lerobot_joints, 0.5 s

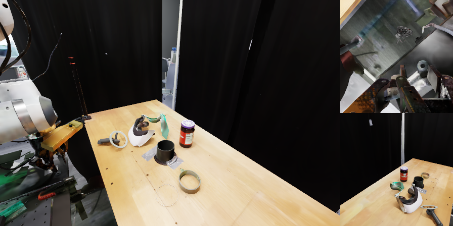R joints 49 7 -10 -169 -64 180 -36, 165 239 20, 4 2 -100, -64 -77 -4, 37. Camera 320 -324 480, 48 75 -46, 85 -52 4
{"j1.pos": 49.4, "j2.pos": 7.4, "j3.pos": -9.8, "j4.pos": -168.7, "j5.pos": -64.4, "j6.pos": 180.0, "j7.pos": -36.5, "grip.pos": 43}

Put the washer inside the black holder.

{"j1.pos": 52.6, "j2.pos": 11.4, "j3.pos": -12.5, "j4.pos": -165.5, "j5.pos": -73.7, "j6.pos": 180.4, "j7.pos": -26.4, "grip.pos": 42}
